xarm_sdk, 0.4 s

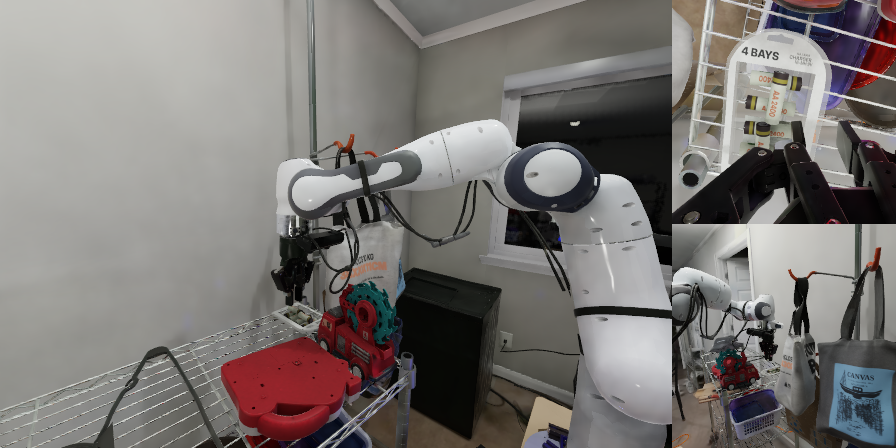R 592 253 81, -1 4 -100, -19 98 4, 29. Camera 59 636 385, 70 -70 -17, -71 -71 0
arm.set_servo_cartesian([591.6, 252.7, 81.0, 177.5, -0.3, -168.9])
arm.set_gripper_position(280)

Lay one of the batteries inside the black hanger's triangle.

arm.set_servo_cartesian([626.9, 226.4, 71.0, 179.7, -0.4, -174.2])
arm.set_gripper_position(276)
